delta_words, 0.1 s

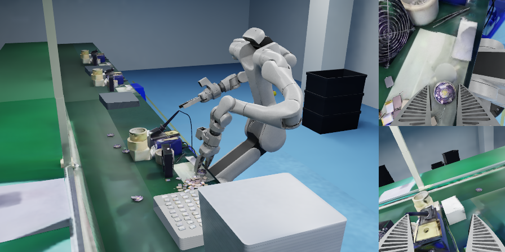R -38 634 2063, -88 37 -31, -21 29 94, 119. L 59 841 1680, -24 93 29, 77 0 64, 57. Camera 865, 0 34 94, 100 0 0

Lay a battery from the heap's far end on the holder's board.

L left 10 up 30 near 7 tipnear 1 ccw 2 close 1
